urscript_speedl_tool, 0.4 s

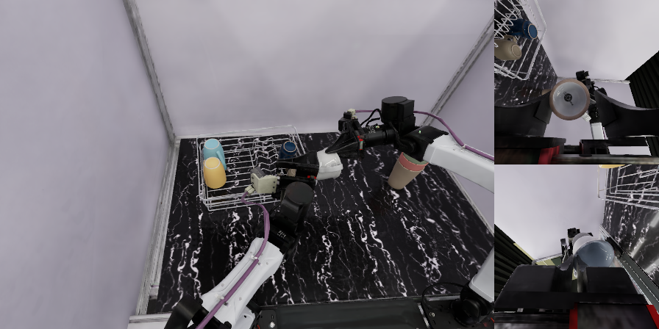R 221 514 475, -98 21 -2, 21 96 -17, 7. L 161 539 446, 15 8 99, 1 -100 7, 84. Camera 836, 0 77 64, 100 0 0

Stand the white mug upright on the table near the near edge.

speedl(in_tool([-0.052, 0.058, -0.093, -0.32, 0.12, -0.24]), a=5) # right
rq_move(255) # right
speedl(in_tool([0.094, -0.027, -0.005, 0.24, 0.11, 0.18]), a=5) # left
rq_move(12) # left
